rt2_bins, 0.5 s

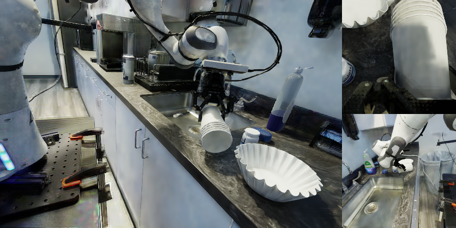R 544 -106 73, -28 -53 -80, -89 45 1, 71. Camera 194 -481 300, 43 81 -40, 90 -42 11

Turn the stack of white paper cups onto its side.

0 123 126 109 102 143 123 50
